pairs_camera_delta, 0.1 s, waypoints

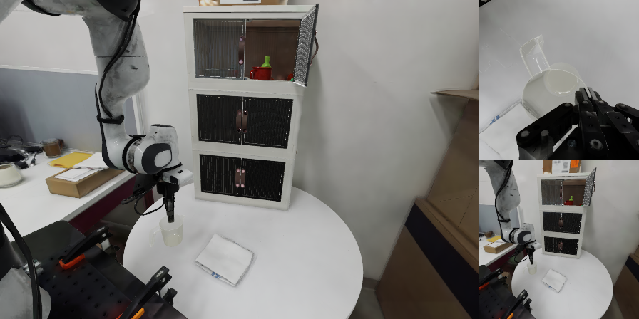R -249 216 784, -2 95 32, -33 -31 89, 4. Camera 624, 3 -92 -40

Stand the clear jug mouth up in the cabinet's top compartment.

position x=+13 y=-29 z=+72 rotation rx=-1.0 ry=+19.8 rz=+7.7 grip=-4
